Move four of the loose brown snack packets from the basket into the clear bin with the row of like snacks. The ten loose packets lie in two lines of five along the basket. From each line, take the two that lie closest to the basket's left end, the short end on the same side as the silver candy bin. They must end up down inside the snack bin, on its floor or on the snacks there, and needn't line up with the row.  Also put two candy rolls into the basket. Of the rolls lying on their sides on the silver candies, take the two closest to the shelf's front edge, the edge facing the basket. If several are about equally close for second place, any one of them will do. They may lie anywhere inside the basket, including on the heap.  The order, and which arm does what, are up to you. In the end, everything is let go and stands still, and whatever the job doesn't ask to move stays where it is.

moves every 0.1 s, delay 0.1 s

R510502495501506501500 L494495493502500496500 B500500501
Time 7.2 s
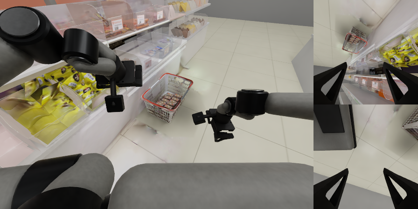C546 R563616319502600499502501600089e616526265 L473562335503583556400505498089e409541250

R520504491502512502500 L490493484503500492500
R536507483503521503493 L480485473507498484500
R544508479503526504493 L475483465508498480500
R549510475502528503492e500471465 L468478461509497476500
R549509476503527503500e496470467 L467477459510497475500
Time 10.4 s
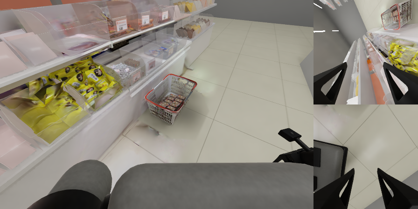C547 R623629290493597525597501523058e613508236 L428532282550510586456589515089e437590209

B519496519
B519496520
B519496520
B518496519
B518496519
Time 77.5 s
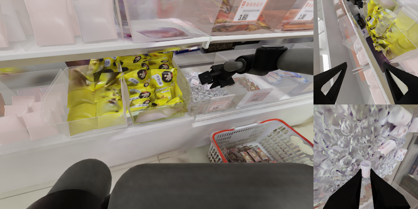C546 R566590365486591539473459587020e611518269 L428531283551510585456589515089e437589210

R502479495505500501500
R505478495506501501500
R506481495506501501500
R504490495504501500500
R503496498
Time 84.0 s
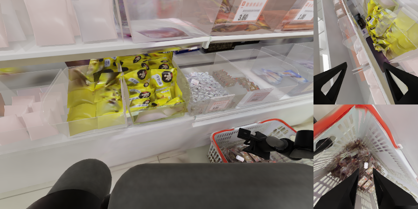C546 R609642313486594532549478584034e616522251 L428531283551510585456589515089e437589210

R486429505506497499506
R485430505507496499506
R483430507507495498507
R483431507507495497500
R481431511508494497506
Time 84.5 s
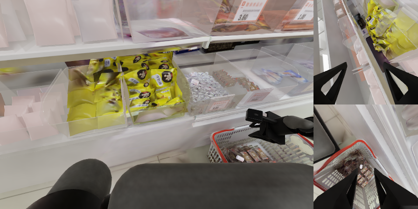C546 R597608315482590539541471587042e611507229 L428531283551510585456589515089e437589210

R481431516509493496505
R481438519509493495507
R480444521508493496505
R477451529509493495507
R473456538510493495505
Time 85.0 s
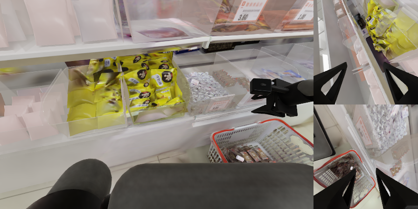C546 R588577324483586549526456586051e607503219 L428531283551510585456589515089e437589210

R467474543509494498500
R468487545508497500500
R472503545506501503500
R473515543505503506500
R473523538503505510500
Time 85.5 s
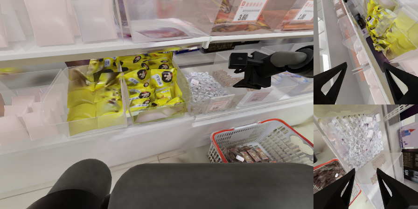C546 R575566344482578560520444580054e611503235 L428531283551510585456589515089e437589210

R474525535501507512500
R475526532499508515500
R475527530498509517500
R475526526495511521500
R473524524493511524500
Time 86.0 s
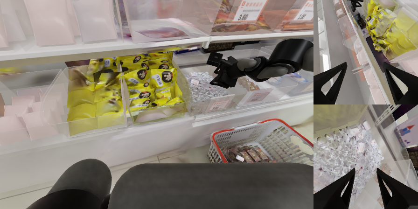C546 R563577364473571565546451574054e612512260 L428531283551510585456589515089e437589210

R477517519491510525500
R481513514490509524500
R490507507494505514500
R496504502498502504500
R500502499
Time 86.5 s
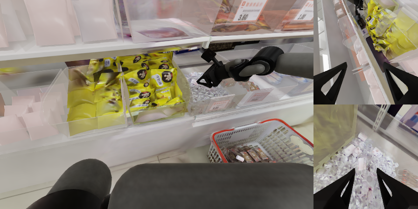C546 R554583372458567561568478570054e612521270 L428531283551510585456589515089e437589210

hold
hold
hold
R497503500498501500500
R494506500497500500500
R492508500497499499500
